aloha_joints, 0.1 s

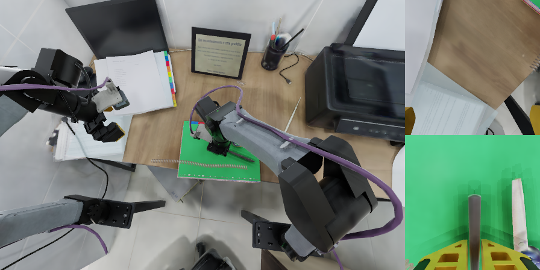R joints 40 115 77 -53 0 -31, 271 -77 26, -1 0 -100, 95 -31 -1, 7. L joints -4 83 73 -69 12 45, 282 259 174, 18 -21 -96, -77 -64 0, 92. Camera 96 -63 628, 34 9 -94, 12 -99 -5
[-0.066, 1.440, 1.271, -1.198, 0.201, 0.794, 0.99, 0.705, 2.003, 1.350, -0.931, -0.003, -0.548, 0.07]

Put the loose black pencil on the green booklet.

[-0.066, 1.440, 1.271, -1.198, 0.201, 0.794, 1.00, 0.705, 2.003, 1.350, -0.930, -0.003, -0.548, 0.00]
